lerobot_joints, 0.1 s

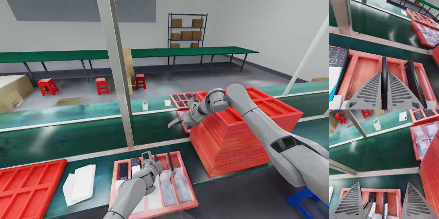R joints -32 -26 -25 -83 94 -71 -43, 507 -76 266, 43 37 -82, 20 -93 -31, 120. L joints 79 1 18 -92 -35 28 28, 403 62 51, 70 -10 -70, 18 -93 31, 14. Base. Camera -111 25 806, 83 -2 -55, -1 -100 1
{"right_j1.pos": -32.4, "right_j2.pos": -26.1, "right_j3.pos": -25.3, "right_j4.pos": -83.4, "right_j5.pos": 93.7, "right_j6.pos": -70.6, "right_j7.pos": -42.9, "right_grip.pos": 100, "left_j1.pos": 79.2, "left_j2.pos": 0.6, "left_j3.pos": 18.2, "left_j4.pos": -91.7, "left_j5.pos": -35.4, "left_j6.pos": 27.5, "left_j7.pos": 28.2, "left_grip.pos": 11, "forward.pos": 0.0, "left.pos": 0.0, "turn_left.pos": 0.0}

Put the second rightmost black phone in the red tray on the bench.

{"right_j1.pos": -32.4, "right_j2.pos": -26.1, "right_j3.pos": -25.3, "right_j4.pos": -83.4, "right_j5.pos": 93.7, "right_j6.pos": -70.6, "right_j7.pos": -42.9, "right_grip.pos": 100, "left_j1.pos": 79.2, "left_j2.pos": 0.7, "left_j3.pos": 18.2, "left_j4.pos": -91.7, "left_j5.pos": -35.4, "left_j6.pos": 27.4, "left_j7.pos": 28.1, "left_grip.pos": 0, "forward.pos": 0.0, "left.pos": 0.0, "turn_left.pos": 0.0}
